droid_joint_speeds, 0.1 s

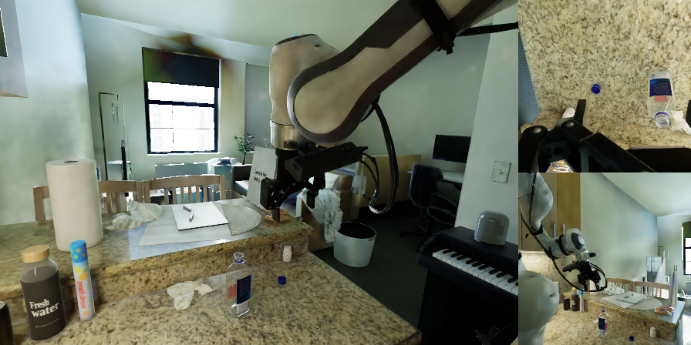R joints -4 -24 29 -149 -6 134 29, 412 134 343, 19 -22 -96, 3 98 -22, 89. Camera -15 469 541, 85 -48 -19, -49 -87 3

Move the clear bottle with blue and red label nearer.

[-0.08, 0.53, 0.00, 0.31, -0.10, 0.10, 0.01, 0.00]
